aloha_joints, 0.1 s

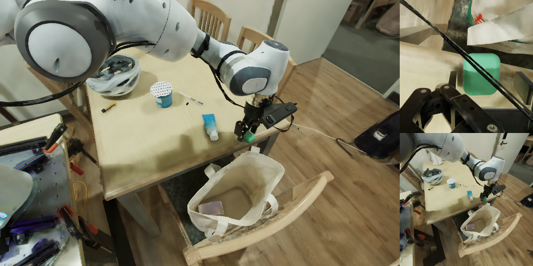R joints -2 72 -10 -55 7 123 -106, 743 -108 19, -8 -6 -100, -99 -14 9, 71. Camera 355 -420 605, 31 55 -78, 87 -49 1
[-0.031, 1.265, -0.167, -0.966, 0.127, 2.143, -1.855, 0.81]

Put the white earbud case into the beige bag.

[-0.038, 1.279, -0.159, -0.945, 0.125, 2.156, -1.855, 0.80]
